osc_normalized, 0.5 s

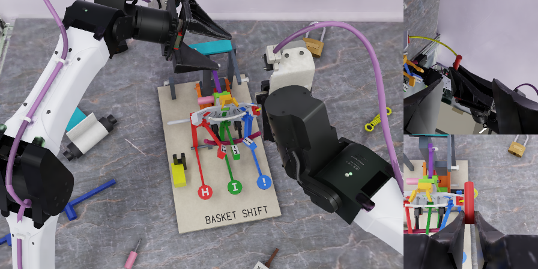R 345 -112 272, 90 9 -43, 14 -99 9, 11. L 435 -14 303, 6 -94 -34, 29 -31 91, 60. Camera 5 6 868, 42 1 -91, 0 -100 -1

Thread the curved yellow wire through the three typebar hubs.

[0.013, -0.035, -0.051, 0.195, 0.028, 0.011, 1.00, 0.000, 0.000, 0.000, 0.000, 0.000, 0.000, -0.35]
